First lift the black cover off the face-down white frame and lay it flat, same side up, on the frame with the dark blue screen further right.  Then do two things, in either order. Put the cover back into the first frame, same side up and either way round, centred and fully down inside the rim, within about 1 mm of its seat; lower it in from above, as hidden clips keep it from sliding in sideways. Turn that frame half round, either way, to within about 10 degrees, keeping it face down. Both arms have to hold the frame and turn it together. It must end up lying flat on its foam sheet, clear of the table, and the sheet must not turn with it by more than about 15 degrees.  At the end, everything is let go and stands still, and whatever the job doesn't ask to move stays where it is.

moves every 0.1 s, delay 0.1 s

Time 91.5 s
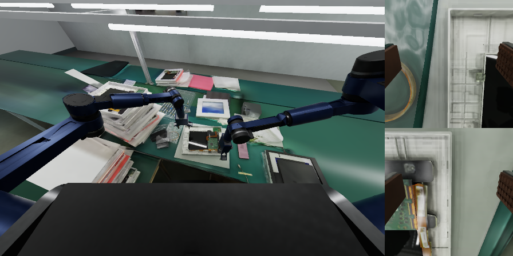C551 R547669331501600502495502400075 L485668387502596526600499496075 E500550

R503505500500500500460 L500505500501501500460
R502505499500500500464 L500505500500500500464
R501504499500500500484 L500505500500500500483
R500504500 L500505500
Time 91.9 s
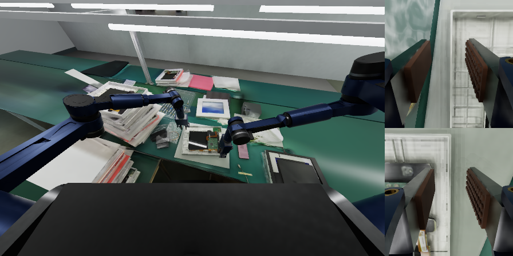C551 R548671331501600503496503400026 L484670388502596527600499496027 E500550

R500505500 L500504500
R500505500 L500504500
R500505500 L500505500
R500504500 L501505500
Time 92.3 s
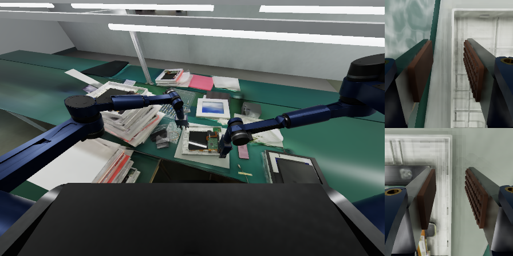C551 R548673331501600503495503400027 L484672388502596527600499496027 E500550

R500504500 L500505500
R500503500500500500473 L500503500499500500473
R500501500500500500473 L500501500499500501473
R500501500500500500485 L500500500500500501485
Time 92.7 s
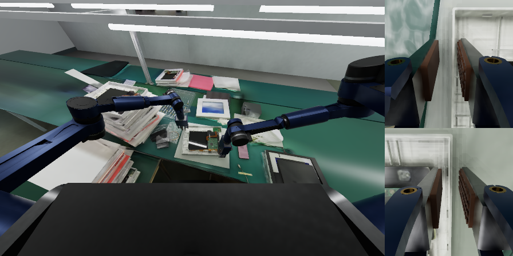C551 R548674331501600503495503400003 L485673388502596526600499495002 E500550

hold
hold
hold
R500491500 L500492499
R500482499 L500483499
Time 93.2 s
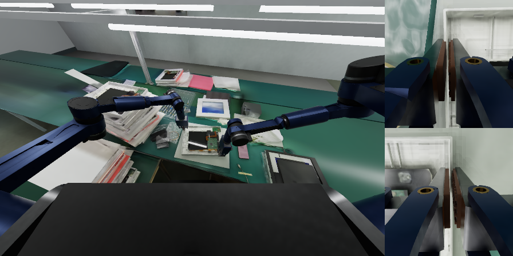C551 R548673331501600502496502400003 L484672387501597526600500496003 E500550

R504489505500496500498 L498489495500496499498
R508498509500492500498 L494497490501492499498
R510500509500492500498 L493500487500491500498
R509500509500493500498 L494501490500492500498
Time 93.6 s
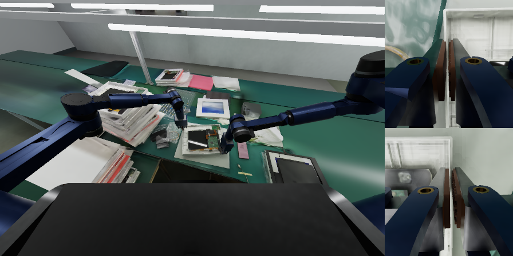C551 R551670333501600503505502400003 L482669384499596526600500505003 E500550

R509500510500492500498 L496501490500492500498
R509500511500492500498 L495500488500492500498
R509500511500492499498 L495500487500492500498
R507500510501493499498 L496501489500492500499
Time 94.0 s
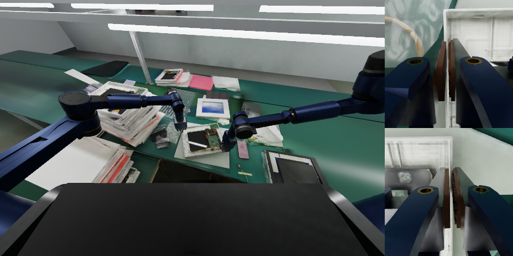C551 R555669338501600502518502402003 L480669379496596526598499518002 E500550

R506500510500493500498 L497501489500492500498
R507500511500492500498 L497500487500492499499
R507500512500491500498 L497501487500491499499
R506500510500493500498 L497501489500492500499
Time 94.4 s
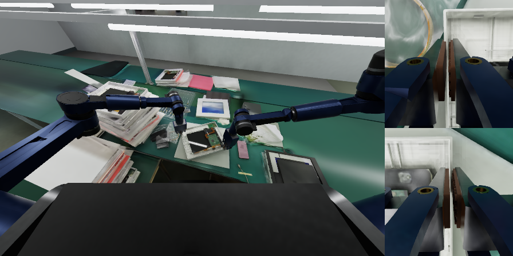C551 R558669342501600503531502405003 L478669373493597525595499531003 E500550

R506500511500493500498 L499500488500492500498
R506500512500492500498 L499500487500491500498
R505500513500492500498 L499501487500491500498
R505500511500493500498 L500501488500492499498
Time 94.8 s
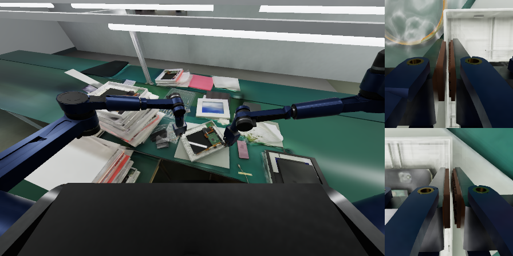C551 R560669347501600503543502410003 L478669368490597524590499543003 E500550

R504500512500493499498 L500501488500492499498
R504500513500492499498 L500501487500491500498
R503500513500491500498 L501500486500491500498
R503500511500492500498 L502500488500492500498
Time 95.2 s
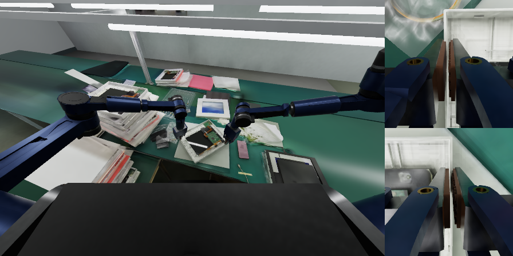C551 R562669353501600503554502416003 L477670362487597522584498555003 E500550

R503500512500493500498 L502501488500493500498
R502500513500492500498 L503501487500492499498
R501500513500492500498 L503500487500491499498
R501500512500492500498 L502501488500492500498
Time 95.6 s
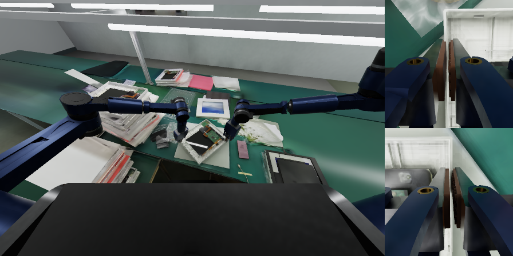C551 R563669358501600503565501424003 L478670357485597520576498565003 E500550

R501500512500492500498 L503501488500492500498
R500500513500492500498 L504501487500491500498
R500500513500492499498 L505501487500491500498
R500500512500493499498 L505500488501492500498
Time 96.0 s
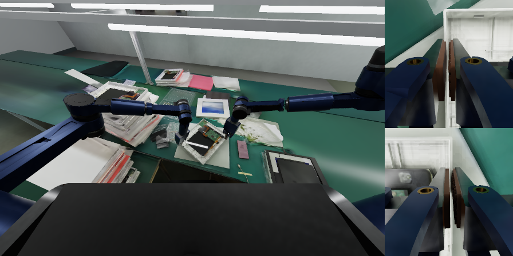C551 R564669364501600503574501433003 L479670351482597518567499574003 E500550

R499500512500492500498 L505500489501492500498
R498501513500492500498 L506501488500492499499
R498501513500492500498 L506501488500491499498
R498500511500492500498 L505501489500492500498
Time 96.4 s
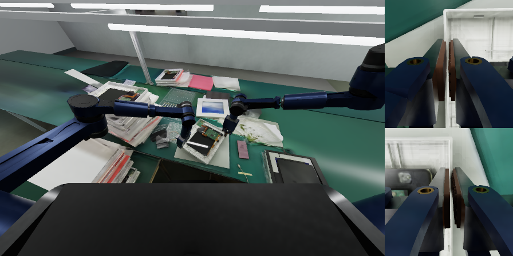C551 R563669369501600503582501443003 L481670346481597516557498582003 E500550

R498500512500492500498 L507501489500492500498
R496500512500492500498 L508500489500491500498
R496500512500492500498 L508500488500491500498
R496500511500492500498 L507501489500492499498
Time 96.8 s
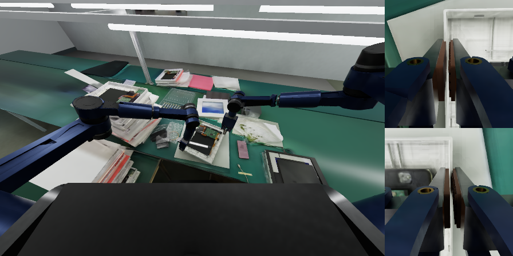C551 R562668375501600503589501454003 L484670341479597513545498589003 E500550

R496500511500492500498 L508501490500492499498
R495500512500492500498 L509501490500492500498
R495500512500492499498 L509500490500491500498
R495501511500492499498 L508500490500492500498
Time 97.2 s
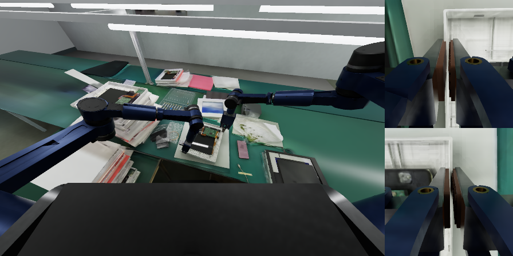C551 R561668380501600503594500466003 L487670336478597510534498594003 E500550

R493501511500492500498 L509501491500492500498
R493500511500492500498 L511501491500492500499
R493500511500492500498 L511500490500491499498
R493500510500493500498 L510500491500492499498
